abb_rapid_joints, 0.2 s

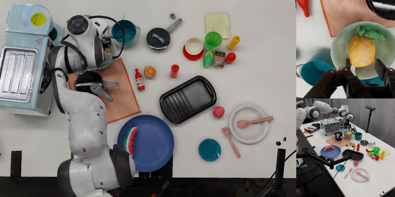R joints 15 45 -6 -69 2 123 2, 778 142 154, 14 -2 -99, -14 99 -4, 50. Camera 302 -82 1384, 21 1 -98, 2 -100 0
MoveAbsJ [15.2,45.4,-6.3,-68.7,1.9,122.8,1.8], vmax, fine, tool0;
g_MoveTo 50.4;

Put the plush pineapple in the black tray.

MoveAbsJ [15.6,46.8,-6.4,-67.3,1.3,122.9,2.1], vmax, fine, tool0;
g_MoveTo 88.0;
